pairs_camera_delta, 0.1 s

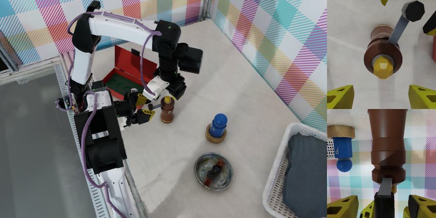R -48 -7 899, 91 -6 42, -29 -80 52, 48. L 20 -60 877, 3 54 84, -75 -54 38, 52. Camera 865, 0 -56 -83

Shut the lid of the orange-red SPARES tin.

R: position x=-11 y=+1 z=-5 rotation rx=-0.4 ry=-0.1 rz=-0.1 grip=+1 | L: position x=-4 y=+2 z=+0 rotation rx=-0.8 ry=-16.4 rz=-22.2 grip=+9
